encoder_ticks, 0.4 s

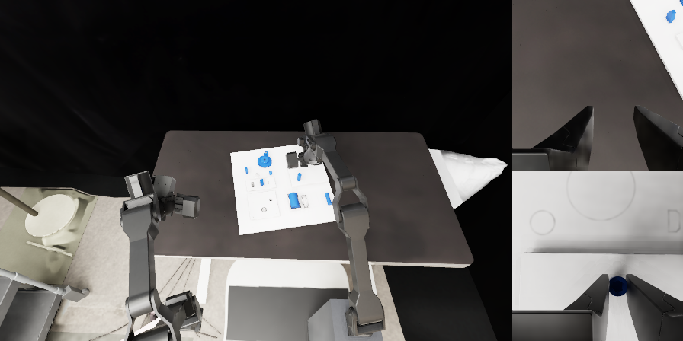R joints 11 145 131 -53 0 1, 570 -138 51, 38 8 -92, 18 -98 0, 9. L joints 19 67 59 -44 18 21, 309 301 209, 66 -10 -75, -14 -99 0, 27. Camera -95 24 945, 57 4 -82, 3 -100 -3
2176,3698,3536,1446,2046,2054,9,2267,2805,2720,1545,2250,2285,27

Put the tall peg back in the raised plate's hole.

2176,3689,3515,1468,2046,2053,2,2267,2805,2720,1545,2250,2285,27
